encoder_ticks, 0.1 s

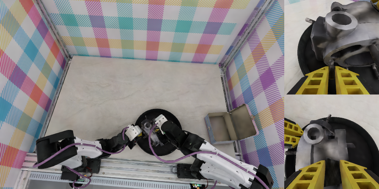R joints 55 54 36 -32 11 8, 183 -100 137, 51 41 -76, 67 -74 6, 21. L joints -66 84 15 41 -16 -8, 180 8 68, 59 -67 -46, -75 -66 0, 8. Camera -90 -10 1000, 48 1 -88, 5 -100 1
2676,2662,2460,1682,2172,2136,21,1294,3004,2216,2518,1868,1956,8

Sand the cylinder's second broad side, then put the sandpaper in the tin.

2672,2660,2482,1700,2184,2135,16,1294,3004,2216,2518,1868,1956,3
